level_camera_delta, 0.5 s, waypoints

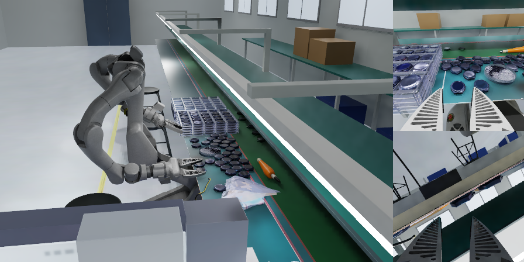R 23 758 1569, 97 0 24, -20 -49 85, 64. L -98 723 2008, 88 47 8, 9 0 -100, 65. Camera 806, 0 34 94, 100 0 0

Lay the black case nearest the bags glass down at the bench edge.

R512476462607544536502 L500500500500500500501
